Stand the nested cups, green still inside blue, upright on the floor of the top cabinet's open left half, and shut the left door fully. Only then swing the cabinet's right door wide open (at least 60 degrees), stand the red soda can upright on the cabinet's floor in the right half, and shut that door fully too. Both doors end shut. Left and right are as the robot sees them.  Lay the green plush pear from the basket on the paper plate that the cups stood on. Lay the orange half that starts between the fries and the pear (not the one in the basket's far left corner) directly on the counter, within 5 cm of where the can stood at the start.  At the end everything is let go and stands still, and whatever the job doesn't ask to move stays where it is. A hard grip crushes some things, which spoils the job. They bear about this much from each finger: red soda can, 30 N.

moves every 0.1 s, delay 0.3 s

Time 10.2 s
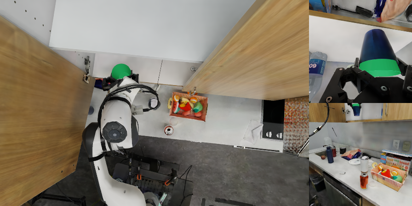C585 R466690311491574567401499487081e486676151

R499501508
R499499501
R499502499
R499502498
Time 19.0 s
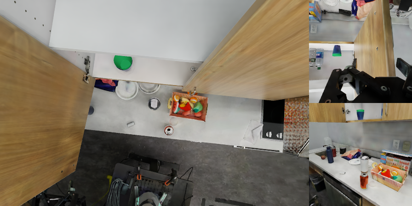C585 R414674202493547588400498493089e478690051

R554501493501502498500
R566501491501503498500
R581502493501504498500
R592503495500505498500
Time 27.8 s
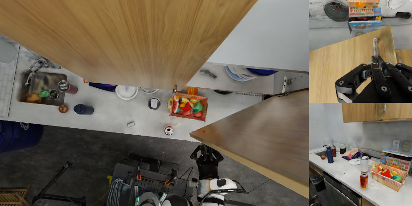C585 R559694230507557582401497511009e501672075

R567501435497501498491
R569501440496501498491
R569501447495501498491
R567501453494500498491
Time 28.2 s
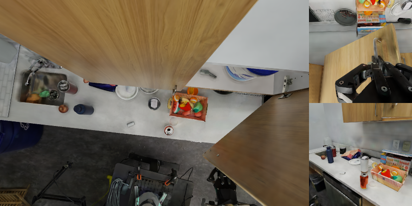C585 R577694210506557582401497510009e502678064

R559501463494499499491
R553501470493499499491
R542501477493499499491
R535501481494500499491
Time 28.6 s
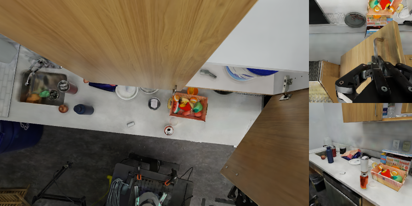C585 R597694196507557582401499510009e506680063

R523501487494500499491
R515501490494501500491
R512501492494502500491
R510501493494503500491
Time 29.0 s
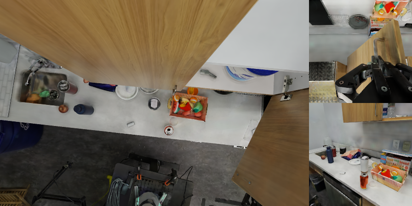C585 R606694191505558581400499507009e511680064

R509501493495503499491
R509501493495503499491
R509501493495504499491
R509501493496504499491
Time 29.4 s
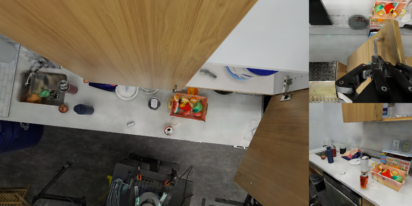C585 R607694191504559581400499506010e512680065

R509501493497504499491
R509501493498504500491
R509501494498504500491
R509501494498505500491
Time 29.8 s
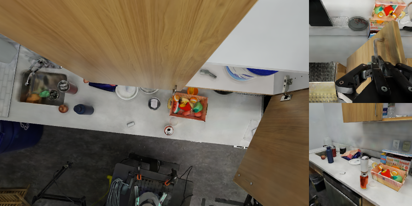C585 R607694191504560580400499505009e512679066

R509501494498505500491
R509501494499505500491
R509501494499505500491
R505500497499502500491
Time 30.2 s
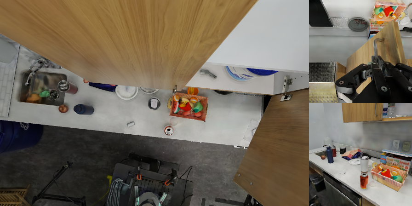C585 R607694191504561579400500505009e512679066

R500500500500500500491
R500500500500500500523
R500500500500500500523
R500500500500500500522
R492499504503497501513
R485498510504495501500
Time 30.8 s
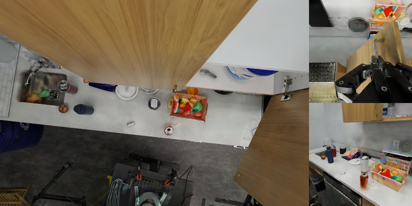C585 R609695190506563578400500508019e512679066

R481497512505494502500
R481497512505494502500
R481497511505494502500
R483497509505494501500
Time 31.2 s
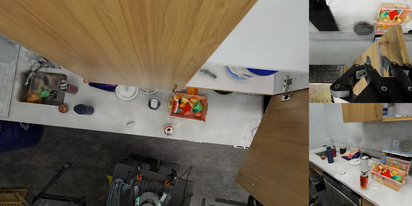C585 R612695188509564576401501510033e512678067

R487498505504495500500
R492498501503497500500
R497498498
R498499483
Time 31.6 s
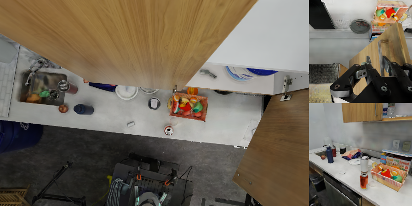C585 R608695191504562578400499506033e512679067

R497500470
R494501453
R491503440
R473511447493502499500
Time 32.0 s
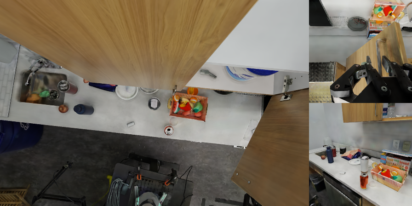C585 R606694189503560580400499504033e511681063

R455519460489502500500
R437528485484503500500
R428535504481505501500
R428543517480507502500
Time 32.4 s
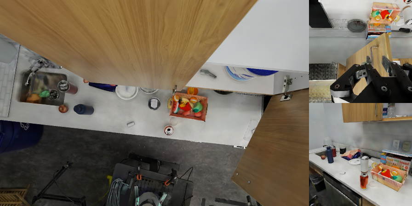C585 R601694174502561580400499503033e503684057

R430549522481509502500
R437555524483511502511
R444558526486513502511
R450561529489514501519
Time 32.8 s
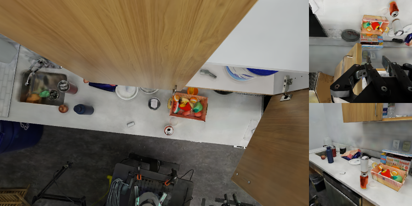C585 R576702179502572569400499503033e490685054

R455563531491515501510
R458564533492515501519
R460564534492515501510
R462565534493515501519
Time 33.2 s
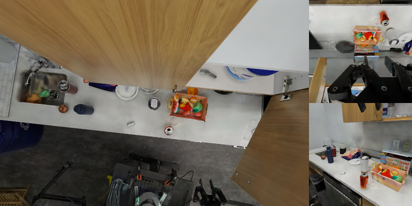C585 R556717189505580560401499510053e482685055

R464566536493515501510
R468569537494514501517
R470572538495513501508
R474577538496511502512
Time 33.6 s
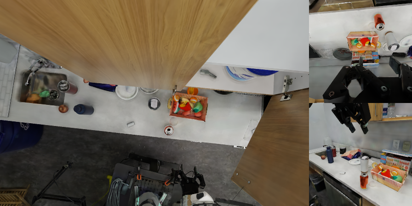C585 R540734200511583555402500520073e478682059

R477581537497509502505
R482585535498507503507
R486589533498505503500
R493593531499503503500
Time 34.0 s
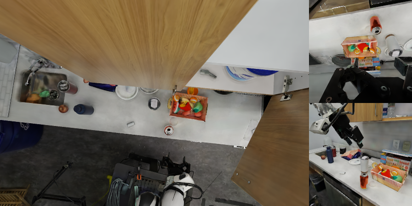C585 R529753210516584552404502527086e479675071

R497596529499502502500
R500596527500501502500
R501596525
R502583522499501503500
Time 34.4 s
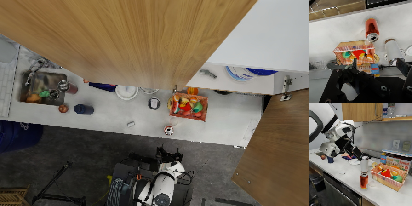C585 R524776218516583553404502527088e486667094

R505570520
R508547517
R508529514
R507516510
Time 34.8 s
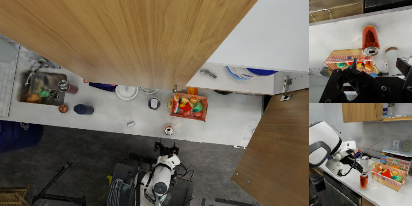C585 R523796222515583554403501525088e494664119

R505510507
R505508505
R504508504
R504508503
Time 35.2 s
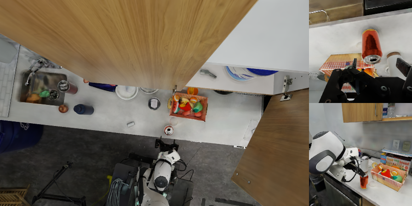C585 R523803225515583554403501525088e498667133

R503507502
R502505502
R500502501
hold
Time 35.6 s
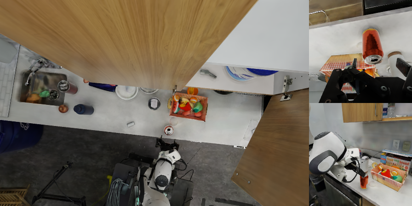C585 R524805226515583553404500527088e498668134

hold
R500498499
R500498499
R500498499
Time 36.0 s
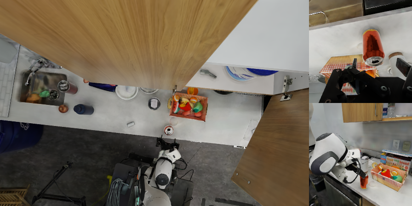C585 R524806226515584553404499527088e499669137

R500498499
R500498499
R500498499
R500498499
R501511507
R502524515500499499500
R504538523
R505550529
R506552530
R507549528
R505536521
R502523515
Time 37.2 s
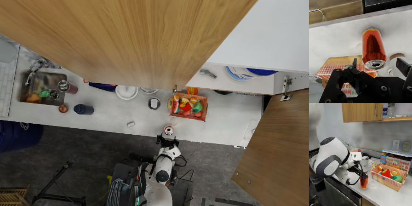C585 R525813231515583553404500527088e501674147

R500513509
R499507506
R498505504
R498505502
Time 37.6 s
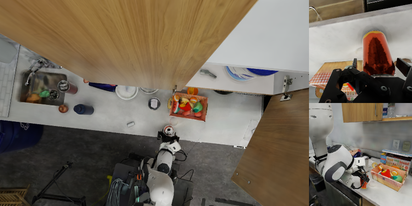C585 R527821236515583553404501526088e503680157

R498506502500500501478
R499505501500500501478
R500504501500500500480
R502502500500500500491
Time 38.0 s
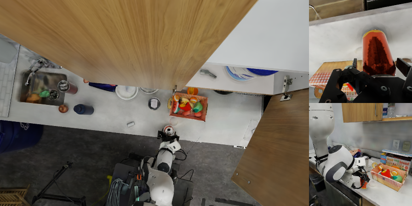C585 R526822236515583553403500526086e503681158

R502500500
R502500499
R502500498
hold
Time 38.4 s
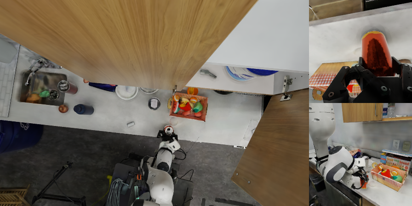C585 R526822237514583554403500526066e504681159

hold
hold
hold
R499489498
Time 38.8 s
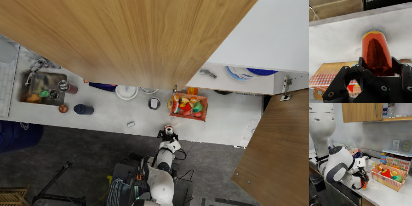C585 R527822237515583554404500527066e504681158

R499478497
R499463496
R498450495
R498439492
R497433489
R496439486
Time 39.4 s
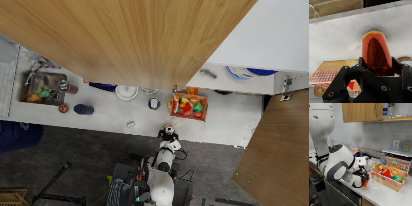C585 R527819238515583554404500527066e503679155

R495447485
R495465484
R495480485
R496491487
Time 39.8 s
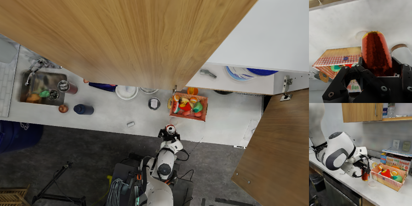C585 R527801239515583554404500527066e500670140

R497497489
R497498491
R497497492
R498496493
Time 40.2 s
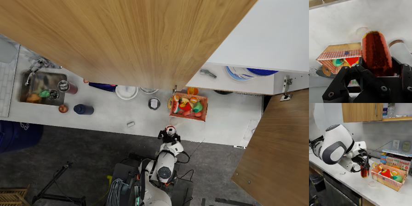C585 R527797238515583554404499527066e498667133

R499495495
R499496496
R500498498
hold
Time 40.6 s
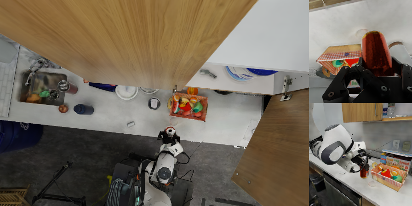C585 R526797236514583553403500526066e498667132

hold
R501502501
R501502502
R501502502
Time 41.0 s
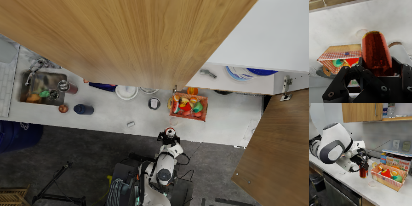C585 R526796235514583553403500526066e497667130

R501501502
R501501502
R501501502
R501501502
R504488508500501500500
R508475514500502500500
R514452524500503500500
R519433531501504500500
R520419535501505500500
R520414536501505501500
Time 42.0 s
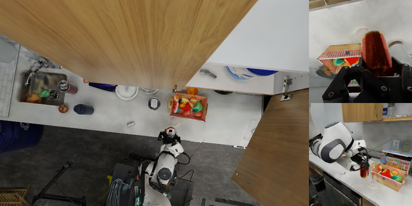C585 R528793238515584552404501526066e497666127

R519414535501505501500
R518416535501506502500
R519418534501506502500
R520419533502506502500
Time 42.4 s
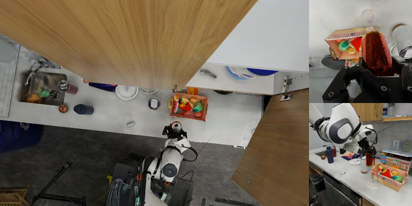C585 R536769248518583552404502529066e495664119

R522419531502505502500
R523419530503504502500
R525419527504504502500
R526419525504503502500
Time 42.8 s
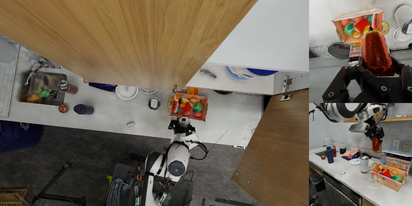C585 R543744256521582552406503534066e493664115

R528420522504502501500
R530420522505501501500
R531421522505500500500
R532422524505499500500
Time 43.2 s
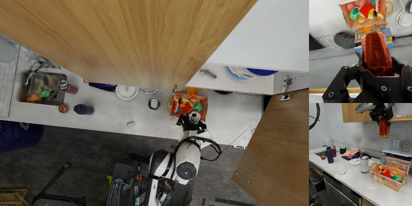C585 R552719261524580555408502538066e494664115

R532423525505499500500
R532423527505499500500
R535434539505499501500
R537445550505498501500
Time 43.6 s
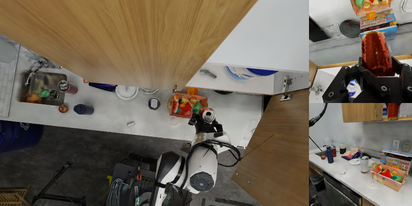C585 R562694263527577558409502540066e496664118

R535473565503498501500
R533497576502497501500
R530516582501497501500
R528523584501497501500
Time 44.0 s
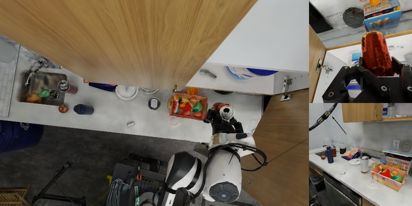C585 R572675268529574561409501542066e501667128

R525526578
R521525572501497501500
R514525556500497502500
R507525543499497503500
